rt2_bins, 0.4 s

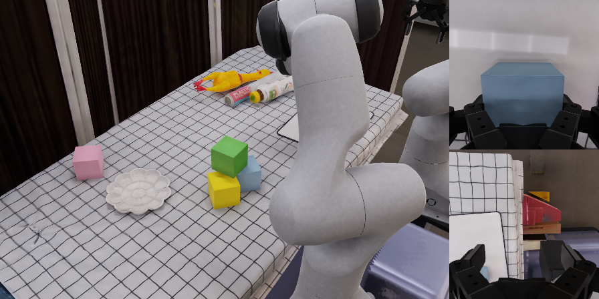R 170 -544 308, 0 1 -100, -100 -2 0, 85. L 336 -301 51, -1 0 -100, -100 -9 1, 65. Camera -173 759 840, 51 -60 -62, -76 -65 0

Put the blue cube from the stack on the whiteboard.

0 128 128 128 128 128 128 0 128 128 128 128 128 128 180
